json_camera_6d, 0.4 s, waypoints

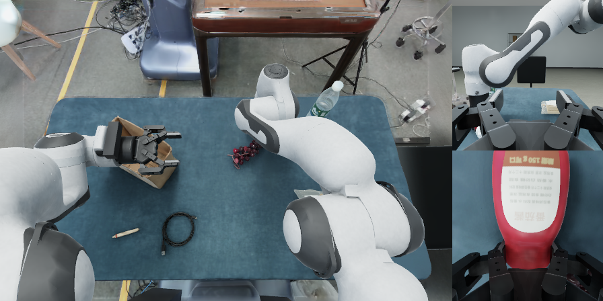R 138 -96 973, 0 38 92, 34 87 -36, 49. L -134 -5 653, 100 -3 1, 3 92 -39, 70. Camera 883, 0 -39 -92
{"right": {"position": [0.138, -0.096, 0.973], "rotation": [0.940, -0.314, 0.132, 0.341, 0.868, -0.361], "gripper": 0.049}, "left": {"position": [-0.134, -0.005, 0.653], "rotation": [0.002, -0.388, -0.922, 0.032, 0.921, -0.388], "gripper": 0.070}}

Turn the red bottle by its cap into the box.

{"right": {"position": [0.136, -0.123, 0.899], "rotation": [0.941, -0.311, 0.131, 0.338, 0.868, -0.363], "gripper": 0.009}, "left": {"position": [-0.134, -0.004, 0.653], "rotation": [0.001, -0.388, -0.922, 0.032, 0.921, -0.388], "gripper": 0.070}}
